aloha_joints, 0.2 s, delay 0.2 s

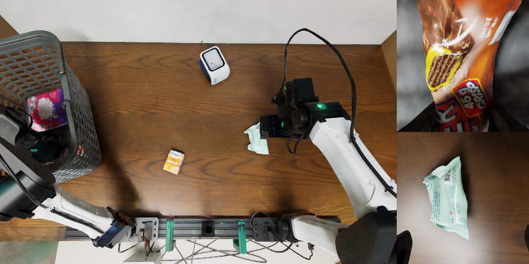R joints 5 86 63 -55 1 5, 300 -222 136, 22 1 -97, 2 -100 0, 91. L joints 46 117 79 -57 -1 -61, 241 508 46, -6 -3 -100, 95 29 -7, 40. Camera 63 34 789, 33 -1 -94, 0 -100 1
[0.803, 2.035, 1.386, -0.996, -0.015, -1.065, 0.41, 0.085, 1.493, 1.097, -0.955, 0.010, 0.096, 0.93]

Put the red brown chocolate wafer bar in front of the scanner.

[0.786, 1.900, 1.510, -1.189, -0.006, -1.027, 0.33, 0.085, 1.493, 1.097, -0.955, 0.010, 0.096, 0.94]
